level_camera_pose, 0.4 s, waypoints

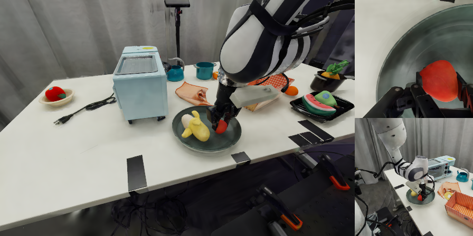R 146 350 394, -6 100 -2, -91 -6 -40, 45. Camera 387, -2 62 79, 100 3 0
R536588349494600498409494460045

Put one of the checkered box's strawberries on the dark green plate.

R536588350494600500409495459005
